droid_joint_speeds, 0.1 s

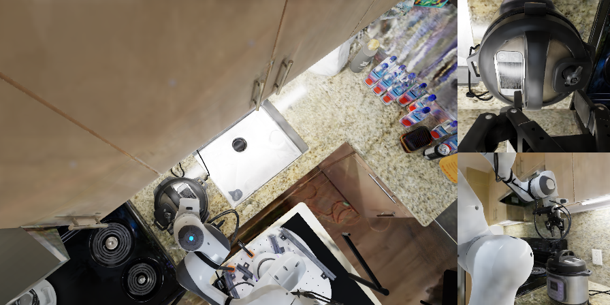R joints 6 -36 9 -142 5 123 12, 419 112 532, 27 0 -96, 0 100 0, 56. Camera 300 -9 1690, 17 -14 -98, -64 -77 0

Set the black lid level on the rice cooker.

[0.00, 0.00, 0.00, 0.00, 0.00, 0.00, 0.00, 0.25]
